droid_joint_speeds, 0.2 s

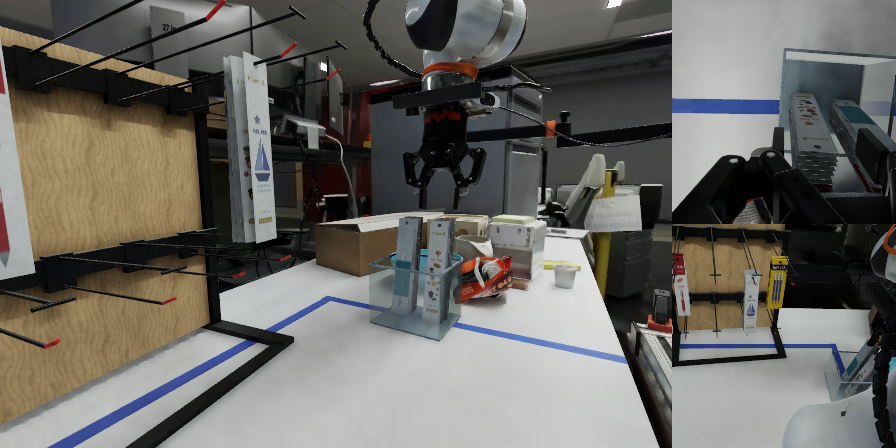R joints -17 -11 -17 -145 7 128 52, 363 -201 216, -1 19 -98, 100 0 -1, 53. Camera 191 398 267, 54 -83 -13, -84 -54 -2

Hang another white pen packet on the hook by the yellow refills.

[0.00, 0.05, -0.01, 0.01, 0.04, 0.04, 0.00, 0.38]
